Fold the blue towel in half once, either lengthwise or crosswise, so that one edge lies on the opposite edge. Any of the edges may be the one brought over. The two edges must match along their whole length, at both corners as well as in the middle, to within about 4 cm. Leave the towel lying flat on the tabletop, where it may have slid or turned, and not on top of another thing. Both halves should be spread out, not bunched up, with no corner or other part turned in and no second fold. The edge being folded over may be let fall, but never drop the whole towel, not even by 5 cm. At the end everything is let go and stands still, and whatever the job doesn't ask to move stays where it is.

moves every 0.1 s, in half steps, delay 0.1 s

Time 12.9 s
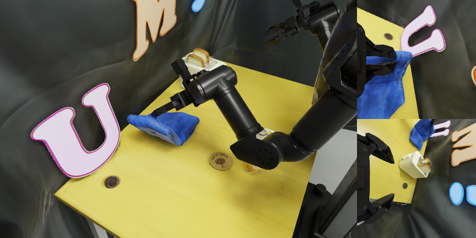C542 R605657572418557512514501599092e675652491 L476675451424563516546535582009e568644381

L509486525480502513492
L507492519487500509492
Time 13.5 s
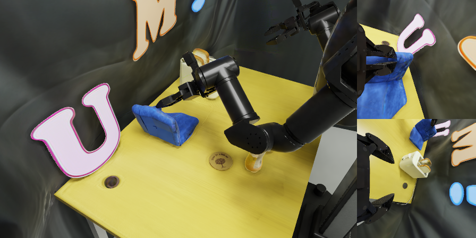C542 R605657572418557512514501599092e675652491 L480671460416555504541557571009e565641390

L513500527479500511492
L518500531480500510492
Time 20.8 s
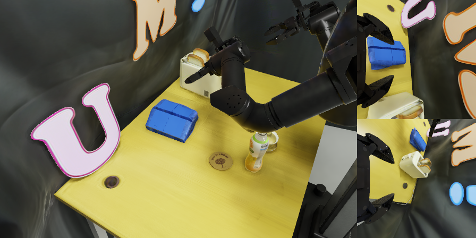C542 R605657572418557512514501599092e675652491 L510663495431566528550516585092e549626395

L494478487511500495500
L500494496
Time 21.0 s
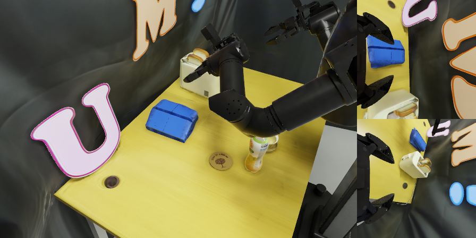C542 R605657572418557512514501599092e675652491 L509660493433567532550510586092e548625390

hold
hold
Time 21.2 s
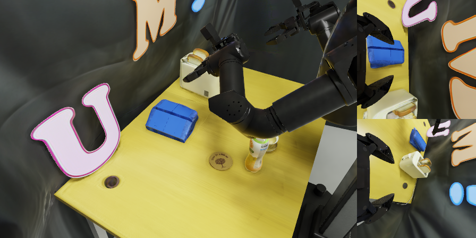C542 R605657572418557512514501599092e675652491 L509659493433566533550509586092e548625390

hold
hold
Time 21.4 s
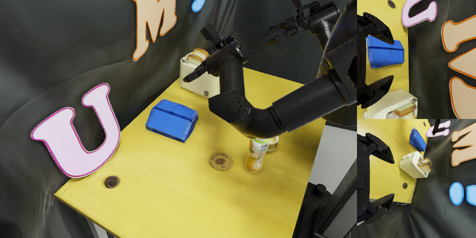C542 R605657572418557512514501599092e675652491 L509659493433567533550509586092e548625390

hold
hold
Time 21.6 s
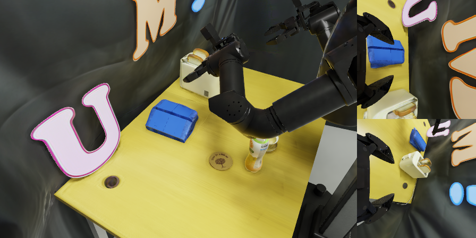C542 R605657572418557512514501599092e675652491 L509659493433567533550509586092e548626390

hold
hold
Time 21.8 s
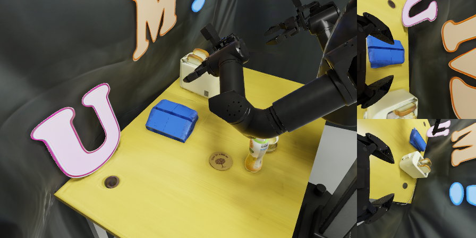C542 R605657572418557512514501599092e675652491 L509659493433567533551509586092e548626390

hold
hold
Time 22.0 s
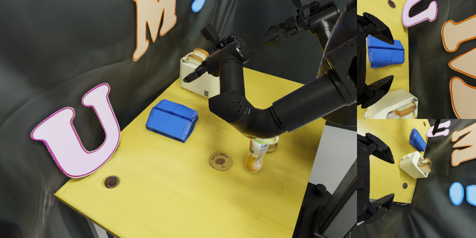C542 R605657572418557512514501599092e675652491 L509659493433567533551509586092e548626390

hold
hold
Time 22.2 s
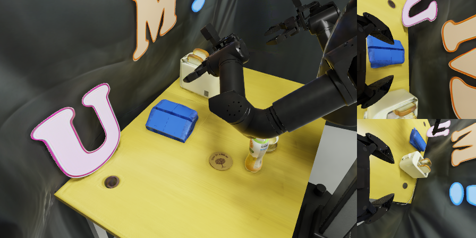C542 R605657572418557512514501599092e675652491 L509659493433567533551509586092e548626390

done
